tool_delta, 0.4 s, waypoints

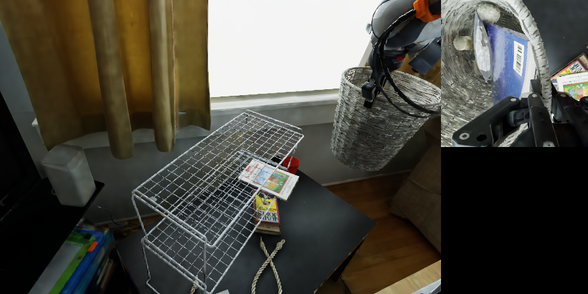R 437 306 649, 16 98 15, -71 22 -67, 11. Camera 858, 3 60 80, 100 -5 0

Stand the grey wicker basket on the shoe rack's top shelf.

R480517374499499489490
